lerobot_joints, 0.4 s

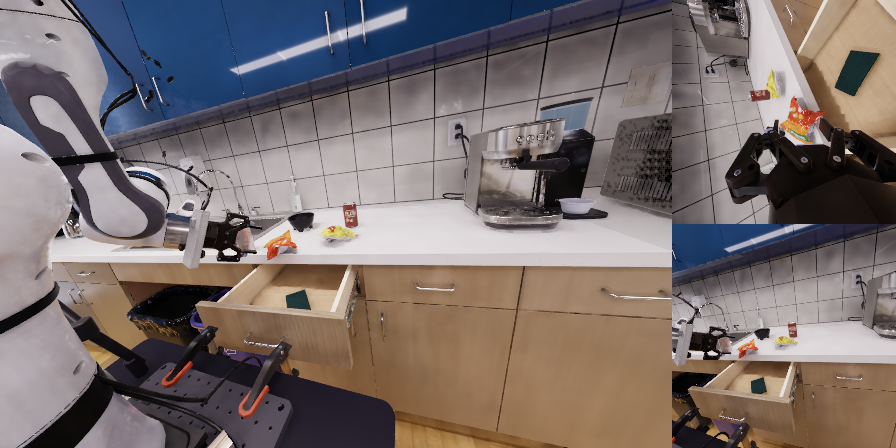R joints 18 5 17 -155 -98 119 66, 446 90 267, 73 -53 -44, -35 26 -90, 73. Camera -11 -343 464, 89 33 -30, 30 -94 -14
{"j1.pos": 17.7, "j2.pos": 4.8, "j3.pos": 17.4, "j4.pos": -155.1, "j5.pos": -98.4, "j6.pos": 119.4, "j7.pos": 65.7, "grip.pos": 84}

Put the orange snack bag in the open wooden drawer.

{"j1.pos": 21.6, "j2.pos": 18.3, "j3.pos": 17.9, "j4.pos": -153.3, "j5.pos": -105.8, "j6.pos": 104.0, "j7.pos": 78.0, "grip.pos": 85}
